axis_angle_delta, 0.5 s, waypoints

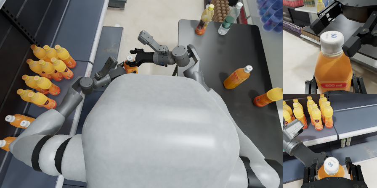R 459 129 255, 20 89 -42, 98 -21 1, 60. L 458 131 159, 63 -74 -24, -76 -65 1, 61. Camera 17 26 894, 37 4 -93, 11 -99 0

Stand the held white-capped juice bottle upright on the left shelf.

right position: -1.4 -12.0 2.0; rotation: -0.02 0.04 -1.00 5.7; gripper: 6.1
left position: -6.5 7.2 -1.1; rotation: 0.00 -0.02 1.00 19.4; gripper: 2.1
